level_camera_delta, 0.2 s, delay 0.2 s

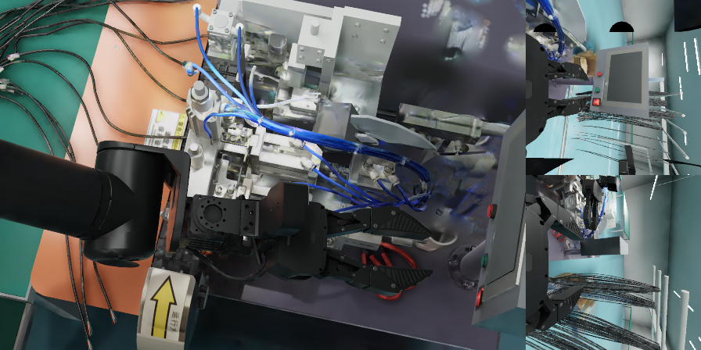R 295 891 -31, 33 25 91, 94 0 -33, 108. L 178 979 192, 97 26 -5, -5 0 -100, 39. Camera 1114, 0 96 28, 100 0 0

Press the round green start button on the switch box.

done
